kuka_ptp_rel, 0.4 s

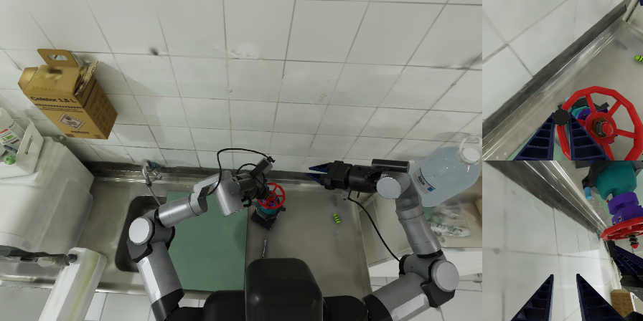R joints -52 -81 19 -91 -121 64 58, 486 -204 292, 41 68 -61, -81 58 11, 28. L joints -88 50 -46 -104 75 74 62, 465 -36 254, 46 -50 -73, -75 -67 -1, 17. Camera 58 50 1170, 48 0 -88, -2 -100 -1

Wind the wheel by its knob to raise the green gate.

R: GRIP(28.5)
L: PTP_REL {A1 0.83, A2 1.55, A3 0.55, A4 -1.98, A5 0.49, A6 0.06, A7 -0.40}
L: GRIP(10.6)
